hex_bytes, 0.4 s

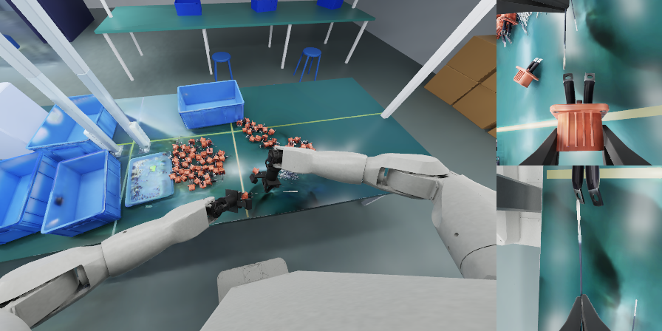R 108 755 337, -14 92 -38, -25 33 91, 1. L -18 752 303, 54 67 51, 2 60 -80, 32. Base. Head -12 57. Camera 852, 1 84 55, 100 -2 0

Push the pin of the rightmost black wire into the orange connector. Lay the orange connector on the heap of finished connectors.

7F380B8307F58057F5FFF8007FB8028058067FEFFF800800800800800
